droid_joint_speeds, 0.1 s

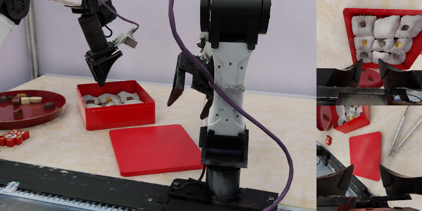R joints 8 64 37 -27 -33 -2, 235 -182 113, 40 62 -68, 45 -78 -44, 86. L joints -19 127 113 -59 11 34, 450 145 96, 20 -28 -94, -81 -59 0, 52. Camera -683 -397 435, 90 28 -32, 30 -95 0

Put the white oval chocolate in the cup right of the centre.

[0.00, 0.00, 0.00, 0.00, 0.00, 0.00, 0.04, 0.30, -0.09, -0.11, -0.13, 0.09, 0.46, 0.42]
